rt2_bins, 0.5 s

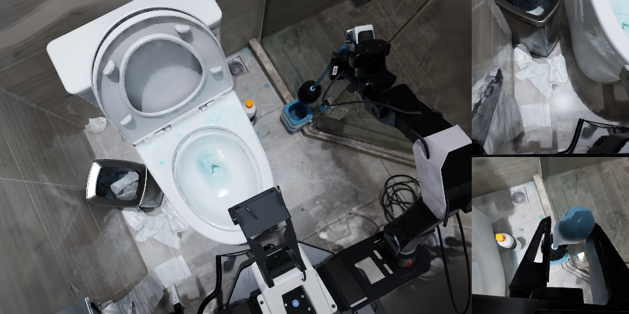R 484 -377 663, 76 -25 -60, -32 -95 -1, 28. L 137 321 569, 82 -1 -57, -2 -100 -1, 101. Camera 245 38 1352, 16 -8 -98, -43 -90 0

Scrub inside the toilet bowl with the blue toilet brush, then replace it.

0 129 122 70 128 128 123 255 128 128 128 128 128 128 0
